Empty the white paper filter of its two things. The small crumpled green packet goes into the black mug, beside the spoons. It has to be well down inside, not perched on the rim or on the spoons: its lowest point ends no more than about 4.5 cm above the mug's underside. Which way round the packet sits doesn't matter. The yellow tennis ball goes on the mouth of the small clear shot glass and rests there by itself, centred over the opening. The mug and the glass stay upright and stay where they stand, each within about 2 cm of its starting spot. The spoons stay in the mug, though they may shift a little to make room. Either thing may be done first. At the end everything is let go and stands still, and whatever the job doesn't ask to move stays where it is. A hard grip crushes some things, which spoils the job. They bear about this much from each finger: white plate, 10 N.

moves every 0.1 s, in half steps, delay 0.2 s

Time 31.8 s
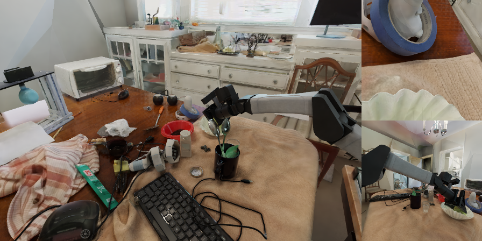C530 R538619448473557577572459556060

R506348502511524547500
R500356508513520541500
R498344506513518548500
R502344499510518553500
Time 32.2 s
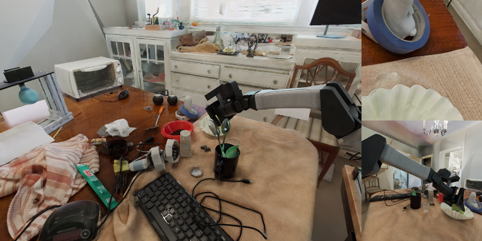C530 R540611445472557578579468552060

R517350478504502549500
R527348464503486547500
R528366460504470537500
R521382462507460527500
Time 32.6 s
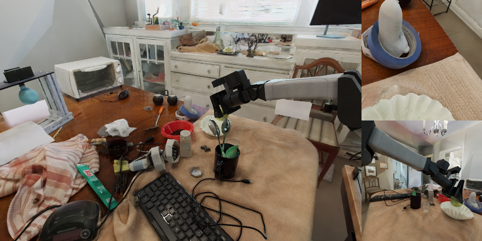C530 R543601440467557575584482551060

R511402462509454519500
R509424455509448511500
R510434451508444507500
R515436450510442503500
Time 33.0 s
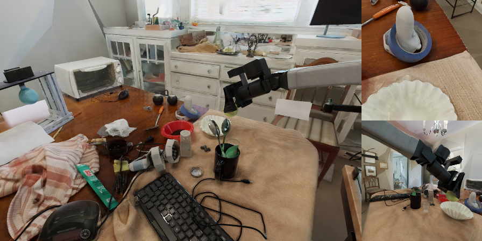C530 R548593432451558564576492565060

R521436448510442501500
R528440439509442498500
R532446434507442498500
R534452433505442497500
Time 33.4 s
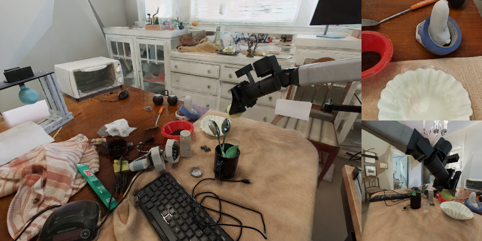C530 R551591424436560548556493582060

R535458431504442495500
R537462430502442494500
R537462430502442494500
R536454433503442497500
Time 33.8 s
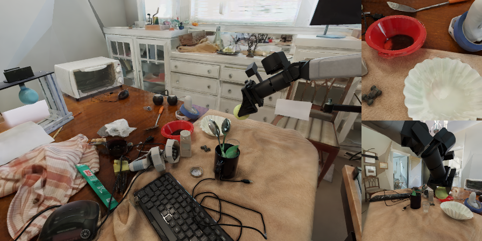C530 R556590414428564528533496594060

R524442455510456503500
R519440462512460503500
R519448464512464503500
R518448468512466503500
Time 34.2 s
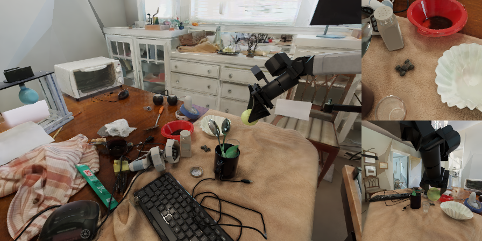C530 R560591406427568510513500599060

R517454476512472503500
R516458482510476503500
R513462485509478505500
R512466487509480505500
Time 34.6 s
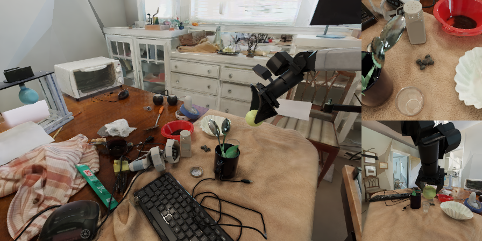C530 R563588400427569498499501600060

R512474487508480502500
R514480487508482502500
R508480494508486502500
R506486502507490504500
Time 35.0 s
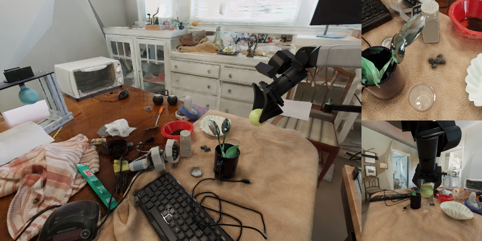C530 R565585396428569491489501599060

R502484507507494504500
R499486510509496505500
R499486512509496505500
R499488512507496504500
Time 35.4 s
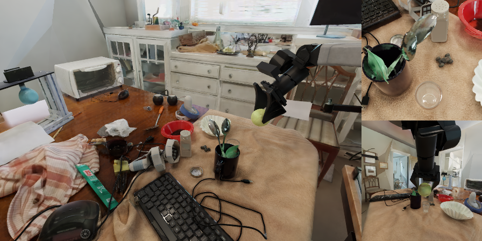C530 R566585395429569489486501599060

R499488512507498504500
R500492508505498504500
hold
hold
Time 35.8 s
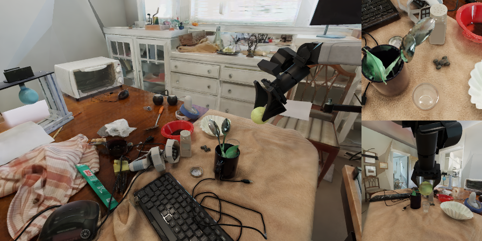C530 R566584396428568490485498599060

hold
hold
R482514499498496508500
R465528498497492518500
